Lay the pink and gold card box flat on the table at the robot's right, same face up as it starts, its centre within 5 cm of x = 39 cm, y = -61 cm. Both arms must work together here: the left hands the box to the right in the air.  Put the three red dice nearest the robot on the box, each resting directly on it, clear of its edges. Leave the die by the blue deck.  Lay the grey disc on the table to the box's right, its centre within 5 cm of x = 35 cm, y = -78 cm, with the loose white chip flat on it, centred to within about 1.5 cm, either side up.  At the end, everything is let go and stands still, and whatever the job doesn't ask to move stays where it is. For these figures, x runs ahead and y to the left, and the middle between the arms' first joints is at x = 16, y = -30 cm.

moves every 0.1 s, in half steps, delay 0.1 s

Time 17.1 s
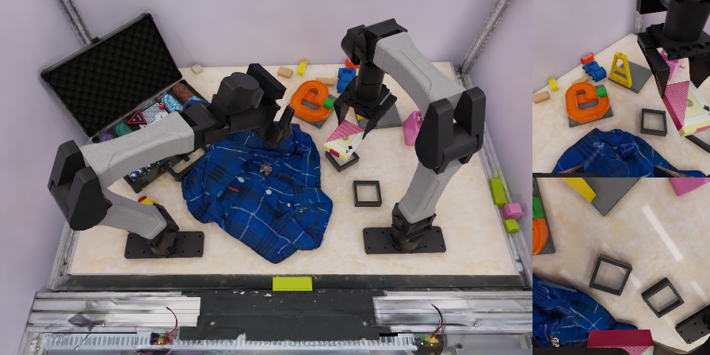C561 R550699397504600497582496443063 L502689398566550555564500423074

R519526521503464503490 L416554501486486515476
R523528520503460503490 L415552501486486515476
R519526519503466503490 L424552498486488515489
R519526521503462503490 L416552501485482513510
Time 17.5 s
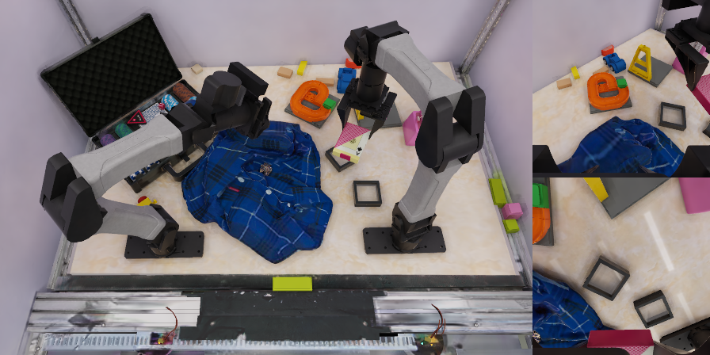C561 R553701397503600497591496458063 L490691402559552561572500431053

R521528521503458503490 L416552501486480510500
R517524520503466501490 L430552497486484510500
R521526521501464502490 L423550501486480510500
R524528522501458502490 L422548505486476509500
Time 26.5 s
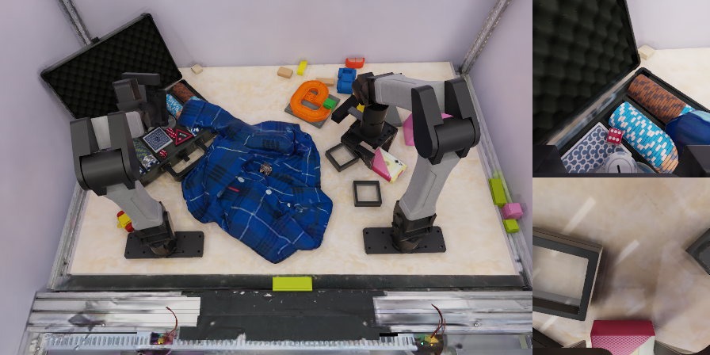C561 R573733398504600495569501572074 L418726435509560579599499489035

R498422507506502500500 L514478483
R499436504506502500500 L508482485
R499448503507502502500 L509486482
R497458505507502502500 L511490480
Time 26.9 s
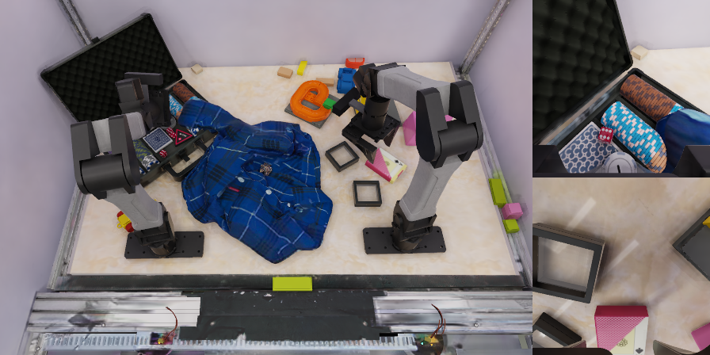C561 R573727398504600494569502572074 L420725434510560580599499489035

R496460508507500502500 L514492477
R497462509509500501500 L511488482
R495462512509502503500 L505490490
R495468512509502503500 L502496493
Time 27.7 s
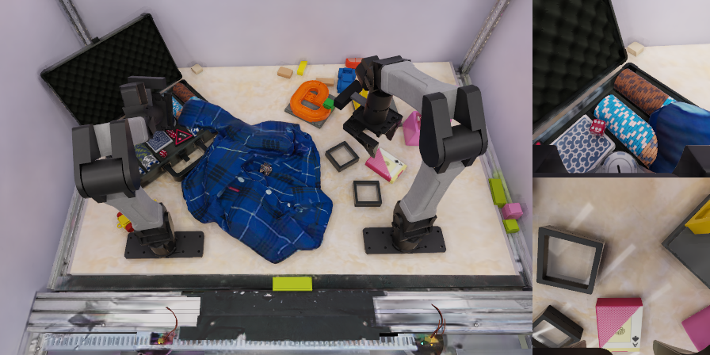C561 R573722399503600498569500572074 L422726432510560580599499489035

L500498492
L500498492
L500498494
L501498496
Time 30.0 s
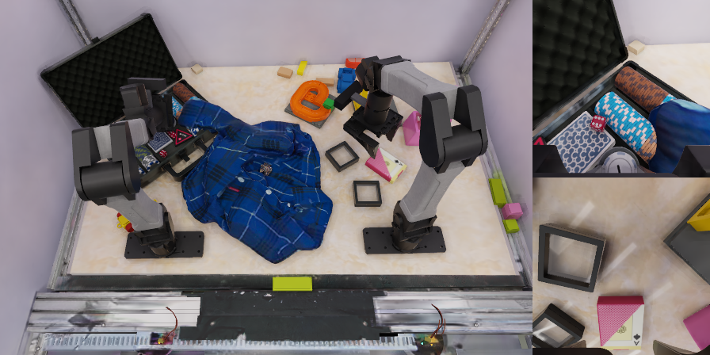C561 R573722398503600497570500572074 L422726431509560580599499490035

L499498503501500502522
L499498503501500502517
L499496504
L497494505
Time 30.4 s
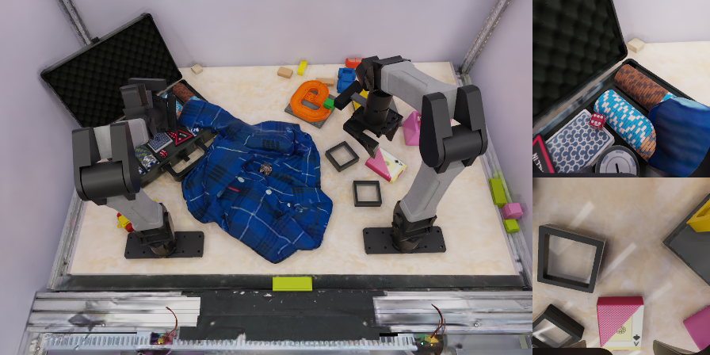C561 R573722399503600498570500572074 L422727430509561579599499490056

L497494505
L497494505
L495494504
L492494502
L492500502
L490504501
L492510500
L494514502
L492514502
L492514500
L494516500
L493518498
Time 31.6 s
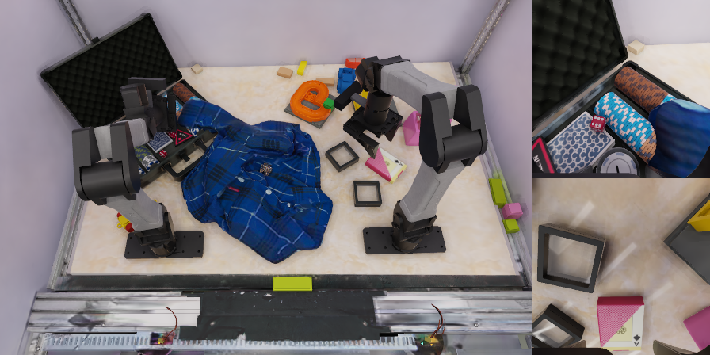C561 R573722398503600497570500572074 L422726431509560580599499490056

L493518498
L493518498
L494520495
L494518495
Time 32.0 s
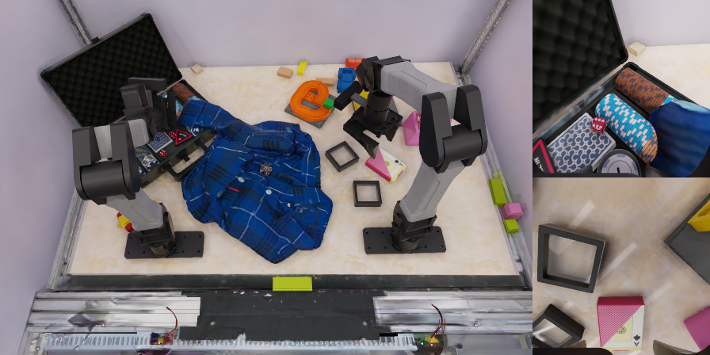C561 R573722398503600497570500572074 L421727431508559580599500490056

L497510497
L497504499
hold
L501502497
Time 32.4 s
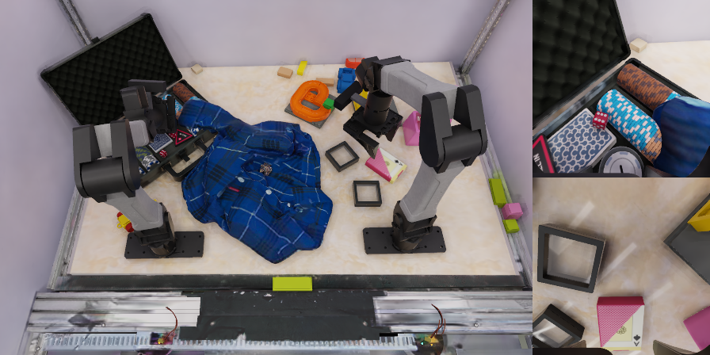C561 R573722398503600497570500572074 L421728431508560580599500490056

L501502497
L501502497
hold
L501502497
L501502497
hold
L501502497
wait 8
L502500499499500498476
L502500499499500498476
L502500499499500498487
L502500499499500498489
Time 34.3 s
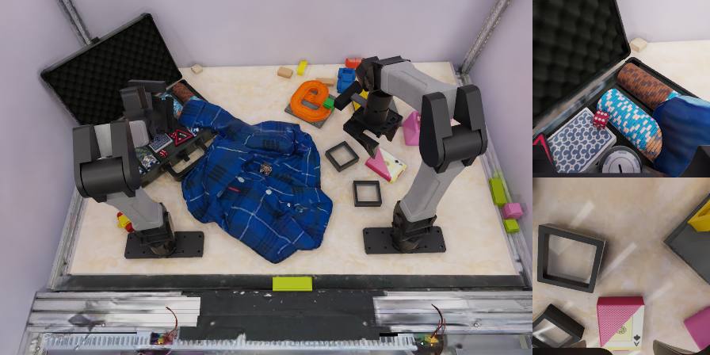C561 R573722398503600497570500572074 L421728431508560580599500490044

L502500499499500498489
L502502499497500499489
R509496489505508503490 L500470500
R516492478511516507490 L501440502
R523486472518522509500 L501416504
R520474475525526513505 L501390510
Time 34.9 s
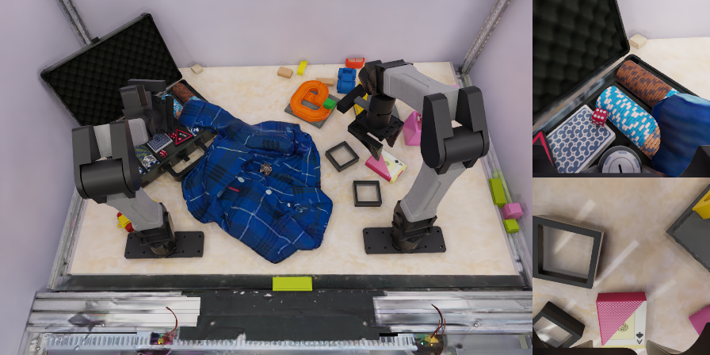C561 R577723394502600496574501568065 L421727429509564577599498490044

R516470483529528514500 L501372516509500501490
R512476484528526514500 L503376516511500501490
R514478479528528516500 L515390508509500501490
R520478475529532518500 L525404501
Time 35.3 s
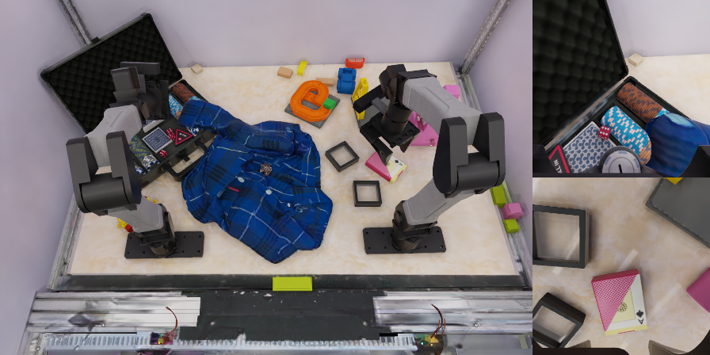C561 R581721389498600508583497556064 L421711431509562578599499490044

R525476473531536520500 L536418495504506501490
R530476474533536519500 L547422496504510501490
R526478477531534518500 L565432493507516502490
R525480480528532516500 L578440488509520501490
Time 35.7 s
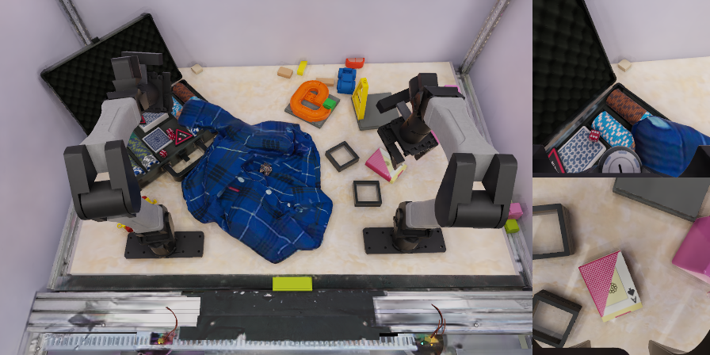C561 R588718383494597523593498536064 L427706430514564576599498483044

R515484489523522512500 L568448489511516503490
R514488491517520507500 L569450491513516500490
R515488493516520503500 L570456491513516500490
R519488492515524502500 L577460491513516500490
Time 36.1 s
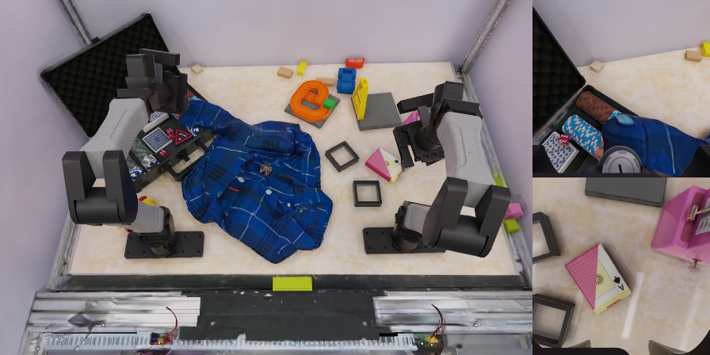C561 R592717380494595531597499522064 L440704427524564573596498471044

R522486491515528500500 L584462487513518500490
R523486493515528500500 L583464485511516501490
R525488492513528500500 L581468483510516499490
R527488494513530500500 L581470483510516499490
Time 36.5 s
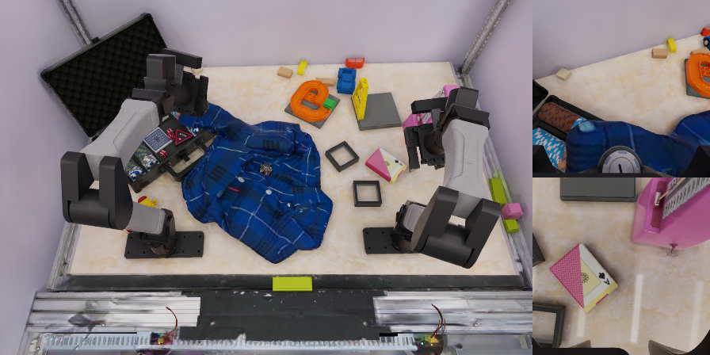C561 R596716378500593536600498507064 L454703423535564569590498457044

R529488493515530500500 L581468485510516499490
R528488496514530498500 L581468485512516498490
R528488496516530497500 L584468488511516496490
R529488497516528497500 L586466492511516496490
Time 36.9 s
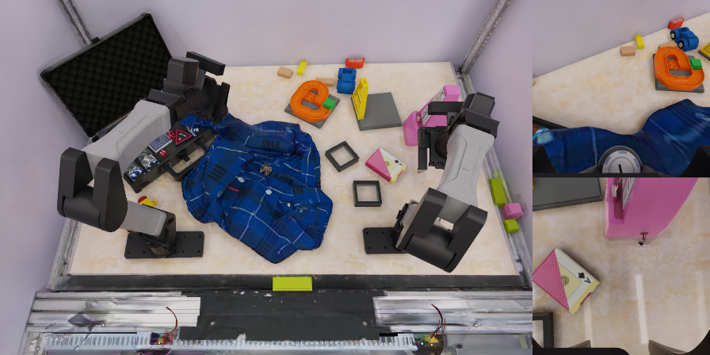C561 R601715376506592539599497490064 L468703418543564564584498445044

R533490498516530497500 L585466497511514496490
R534488500514530498500 L590464501511516496490
R534488500516530497500 L594458505515516493490
R534488500516528497500 L594454506515516493490
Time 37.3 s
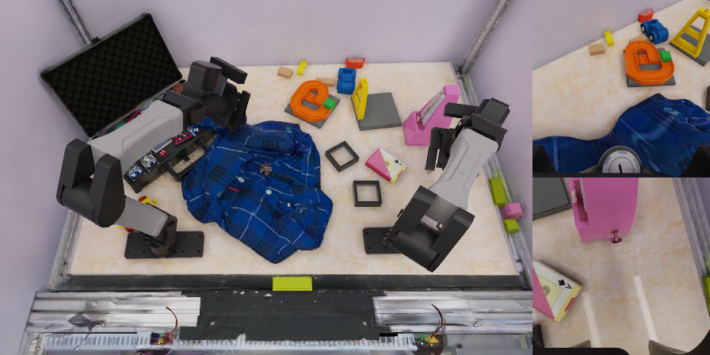C561 R607714374514590541596497472064 L480705413550566556576497435044

R534488500515528495500 L598454505516516491490
R534486502515528495500 L603452508516516491490
R532486503515528495500 L602450506515516489490
R528486502513522496500 L604450505517516488490
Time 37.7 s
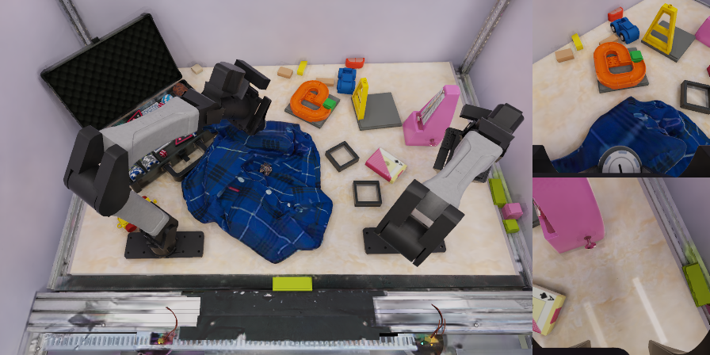C561 R612714372522588541590498457064 L493705409556567548567497426044

R520488504511516496500 L606448505517514486490
R514490506511512496500 L606450503517514486490
R516490505511514496500 L609450502517512486490
R520490504511518496500 L609452502516508485490
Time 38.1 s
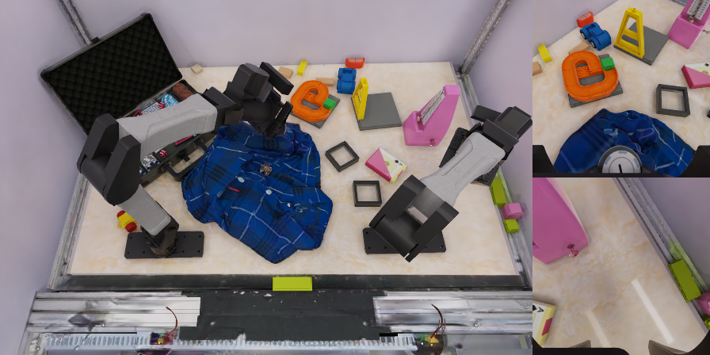C561 R615713371526587542586498449064 L506705406561567542558497419044

R522490504511518496500 L607452500516506485490
R516490505510512497500 L608452498514504485490
R510492505507508496500 L610452495514504485490
R504492507506502498500 L610450495514504485490
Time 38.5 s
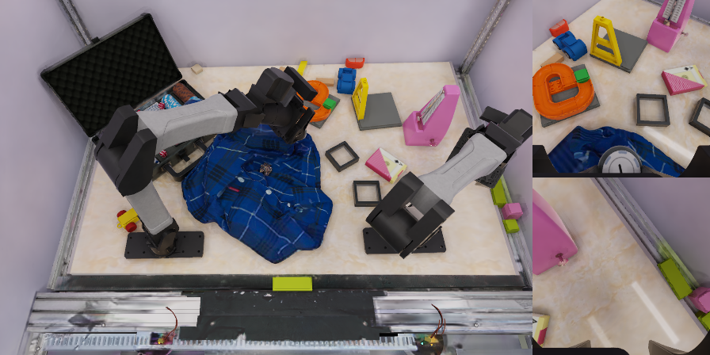C561 R618713371530586542582499443064 L520705402564567537552498415044

R502494506506502498500 L608454492512506484490
R502494506 L608456492512506484490
R502494506 L608458490512506486490
R500494506 L608458485510506486490
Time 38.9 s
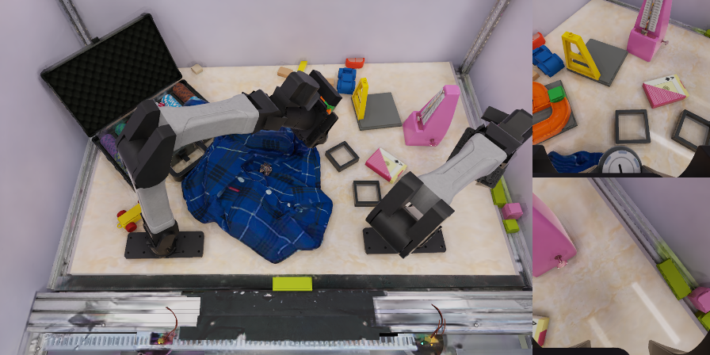C561 R618713371530586542582499442064 L533705398567566534546498411044

R499494504 L612458482510506486490
R499496503 L605462482509506487490
L602468479507506489490
L599474476506506492490
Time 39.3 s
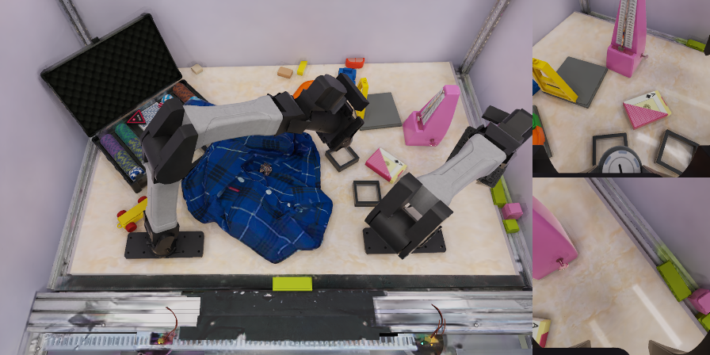C561 R618712372531585543582500442064 L548704395571563530540499408044

L593476475504506492490
L592488478504506492490
L591500484505506494490
L569500491503502495490
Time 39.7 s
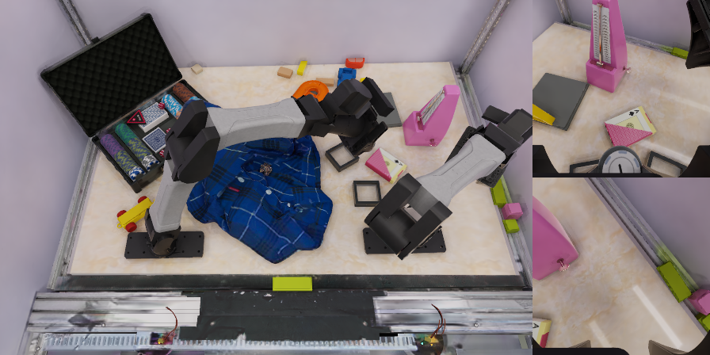C561 R618712372531585544582500442064 L561704392574562526534499406044

L563514499
L560524504
L565522507504498492490
L565536507504498492490
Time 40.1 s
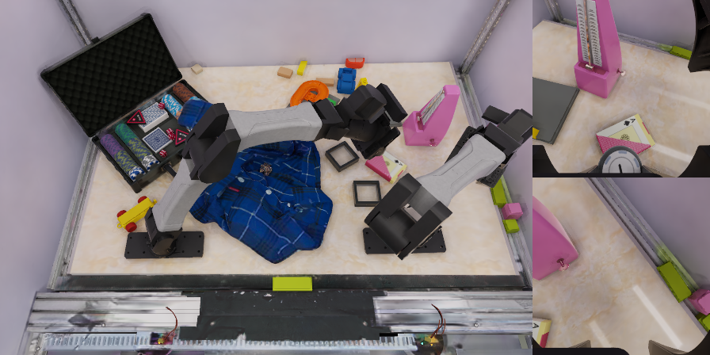C561 R618712372531585544582500442064 L568712393573564525533499406044

L563540506505498490490
L568532508506496486490
L563508508507496483490
L561494506509496481490
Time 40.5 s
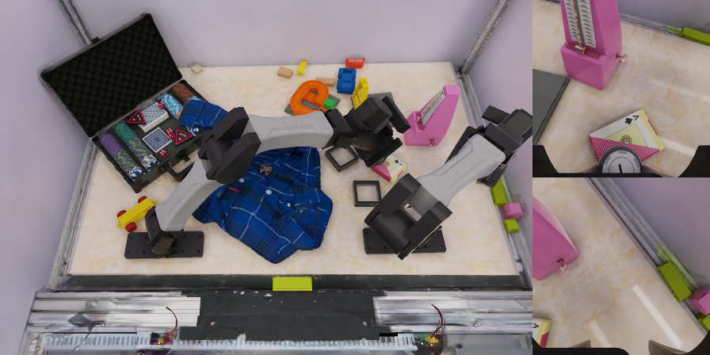C561 R618712372531585544582500442064 L571726393569569523533498406044

L556484506510498478490
L556478506512498477490
L552484505511498480490
L547492502509496482490
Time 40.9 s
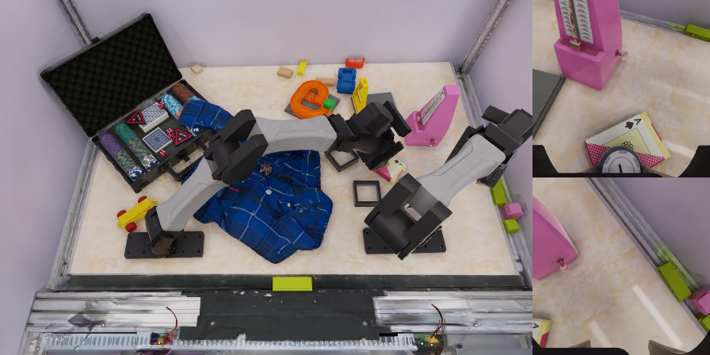C561 R618712372531585544582500442064 L574728394571566524533499406044

L544494501508496485490
L542494502508496485490
L540488500508498485490
L540484500508498485490
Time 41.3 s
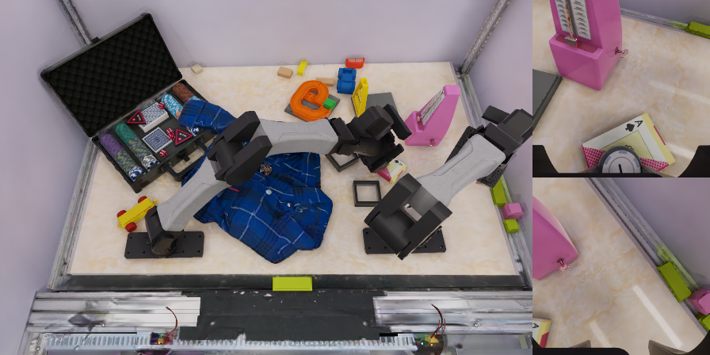C561 R618712372531585544582500442064 L575731395571566524533499406044

L538488501508496485490
L538492501508496485490
L535492499507496487490
L533492498507498487490
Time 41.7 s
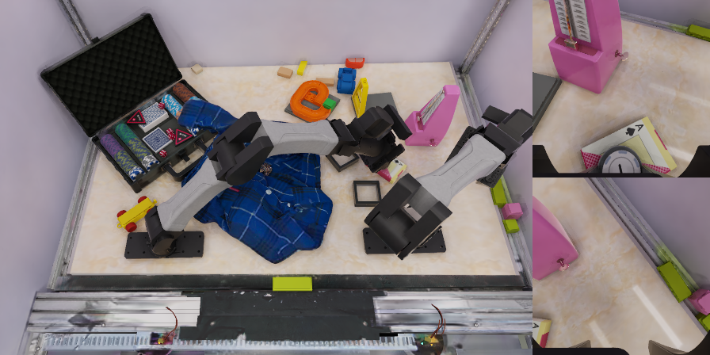C561 R618712372531585544582500442064 L576732395572564525533499406044

L529492497505498490490
L529492497505498490490
L528492496505498490490
L528490496505498490490
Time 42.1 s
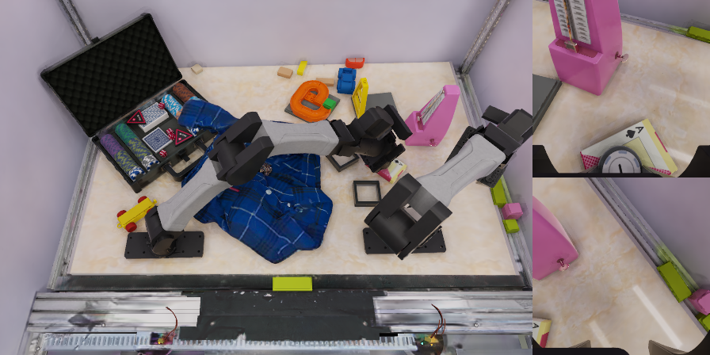C561 R618712372531585544582500442064 L577732395573564525533499406044

L524490497504498492490
L518490497503498495490
L510490499
L505490503
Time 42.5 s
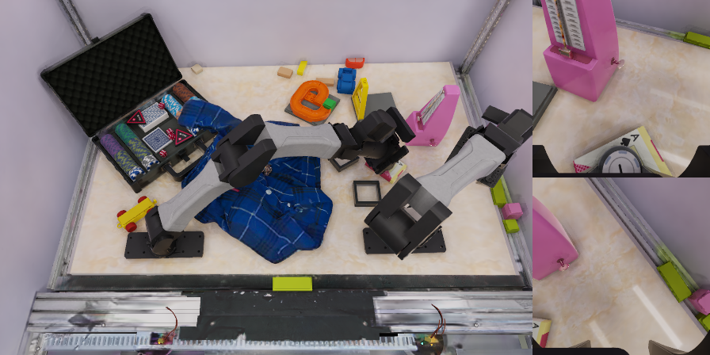C561 R618712372531585544582500442064 L579732394574562526534500406044

L504490505
L502490506
L501492504
L499494503
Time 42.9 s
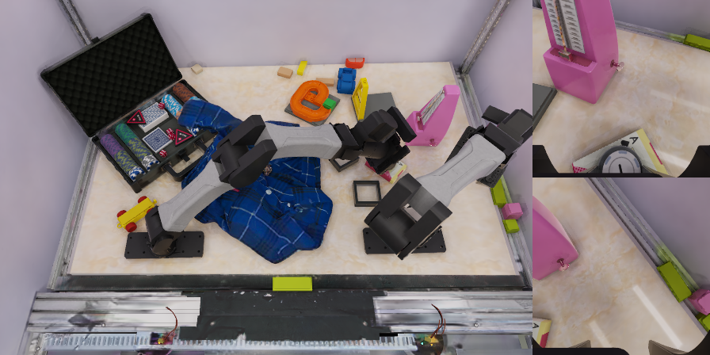C561 R618712372531585544582500442064 L580731394574561527534500406044

L499496503
L499496503
L499496503
L499496503
L499496503
L499496503
L499496503
L499496503
L501496502
L500496500
hold
L500502500
L500508500
L500506500499500498519
L500506500500500500519
L497508499500500500516
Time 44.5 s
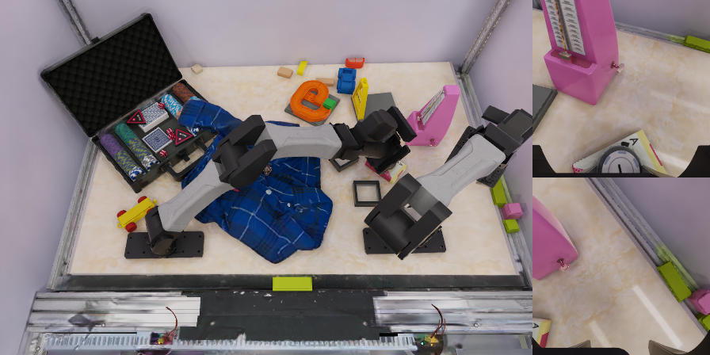C561 R618712372531585544582500442064 L580731395575560527534500406065

L497510497
L495512497
L495512497
L493514498
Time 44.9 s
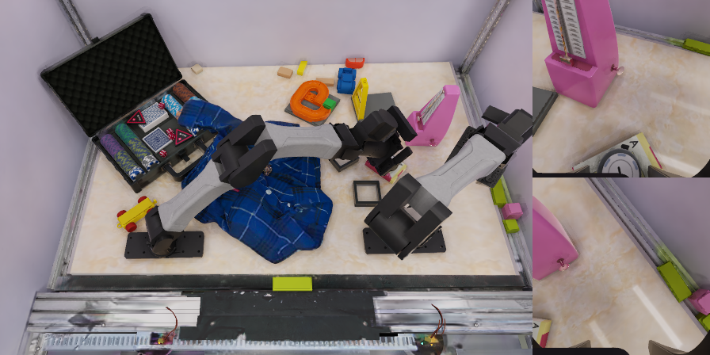C561 R618712372531585544582500442064 L581730395576559527534500406062

L488486495
L481456493
L481442491
L462420487499496503500
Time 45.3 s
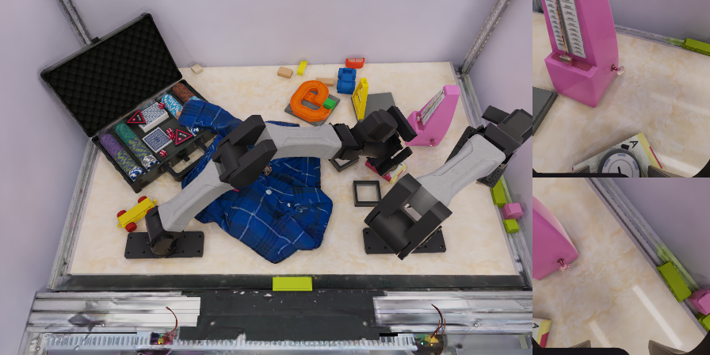C561 R618712372531585544582500442064 L580731394575560527534500406062

L448398481500492500500
L451408484500492500500
L443414480500490500500
L435432474499490503500
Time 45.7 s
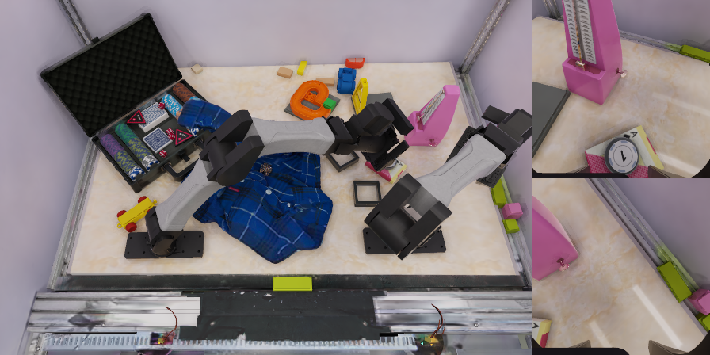C561 R618712372531585544582500442064 L575718394575558530537500407062

L418448465495488506500
L414448466497488505500
L412442467499486503500
L411440469498486501500
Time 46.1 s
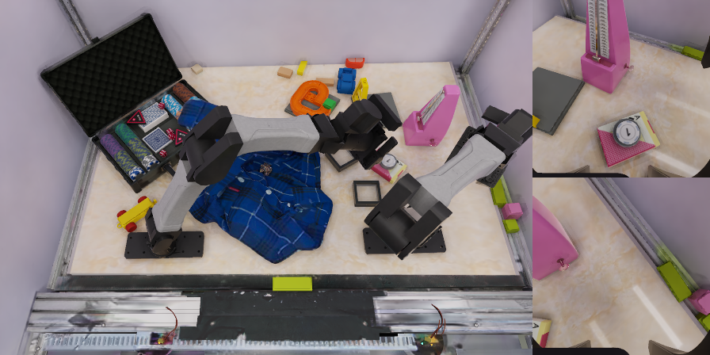C561 R618712372531585544582500442064 L562713390572561534543500410062

R473502508500488500500 L407446477498484501465
R447504517500478500500 L405456483498480501465
R425508521500470500500 L402466488497478503478
R417510517497470503500 L400476495497476505500
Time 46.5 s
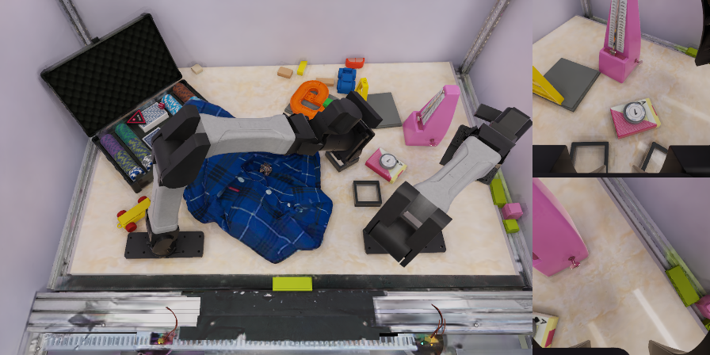C561 R612712375527583549588500453064 L549707388569560540551499414020

R418514513495474504500 L396482501497476505508
R421516510493476504500 L392488504497476505500
R423516507492478502500 L388490510497476505500
R426516506492480502500 L388490516497474505500
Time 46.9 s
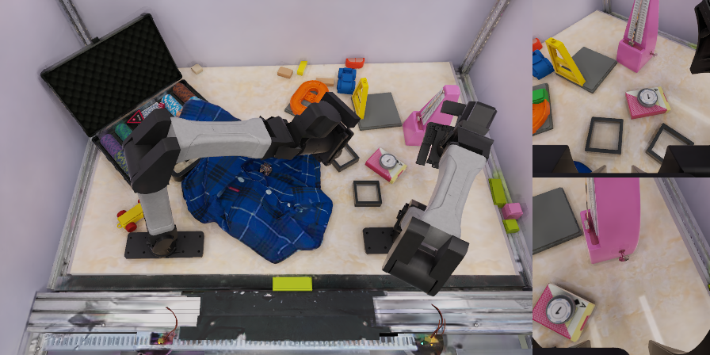C561 R598713379515583554596500473064 L536705387565560546559499419026

R429514507494480500500 L388490516497474505500
R456512501494492500500 L419492510497480505500
R465510501496496499500 L418496506495482506500
R468508504496496499500 L411498504495480506500
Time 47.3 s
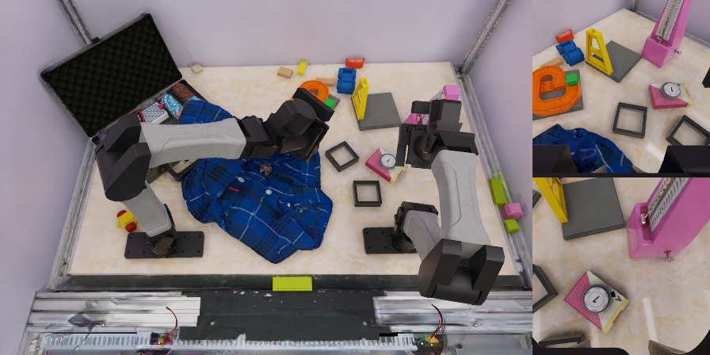C561 R587714381507584554599501486064 L524703390560559553567499426026

R455510510497488499500 L390504505494478508500
R467508508497494499500 L409500503496482508500
R482504510499500498500 L413498504495482506500
R491504511501504497500 L408502501495480506500
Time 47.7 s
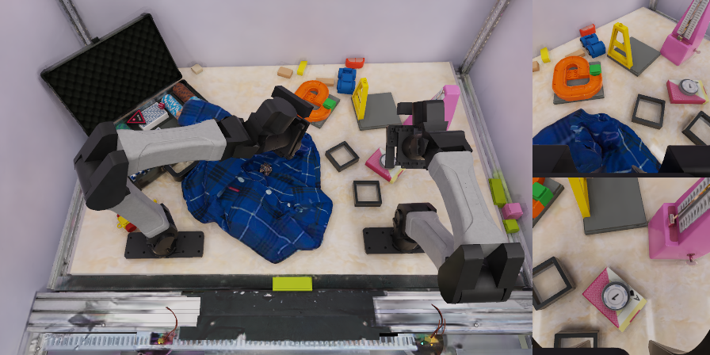C561 R580715381502584554600501496064 L513701391556560558573498432026

R490504514501500497500 L392506502494478508500
R491502513 L384504503494476508500
R498502513 L386502504494476508500
R504500511 L387506501494478508500
